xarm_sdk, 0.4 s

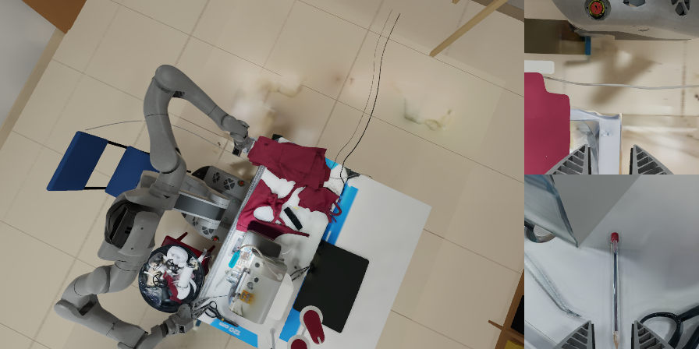R 301 -446 52, 52 32 -79, 53 -85 0, 29. L 104 468 -7, 0 -1 -100, -100 -1 0, 32. Camera 310 282 1206, -3 6 -100, 91 42 0
right.set_servo_cartesian([300.5, -445.8, 52.2, 179.7, -38.0, 32.3])
right.set_gripper_position(207)
left.set_servo_cartesian([103.8, 467.7, -7.5, -179.9, -0.6, -89.6])
left.set_gripper_position(224)

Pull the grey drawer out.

right.set_servo_cartesian([307.3, -441.5, 48.2, 179.9, -38.0, 31.9])
right.set_gripper_position(211)
left.set_servo_cartesian([104.6, 468.5, -13.7, -179.9, -0.5, -89.5])
left.set_gripper_position(231)
